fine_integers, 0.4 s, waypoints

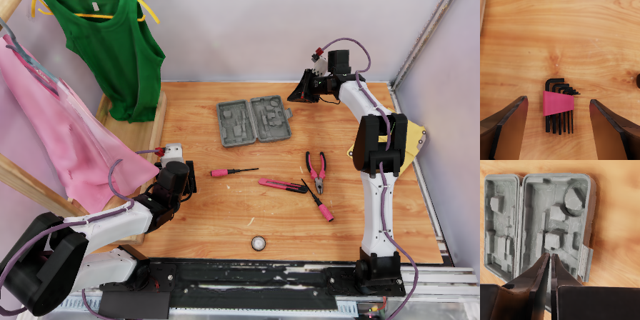R 586 -142 96, 50 66 -56, 23 -73 -65, 4. L 287 219 60, 85 8 -53, 9 -100 0, 57. Camera -118 11 854, 51 3 -86, 2 -100 -2
58618,-14156,9580,-22683,-215,-7395,427,28741,21888,5959,-26986,-1219,-15053,5731

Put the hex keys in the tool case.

58607,-14166,9576,-22685,-213,-7392,498,28530,21925,1243,-26862,-1431,-14884,5834
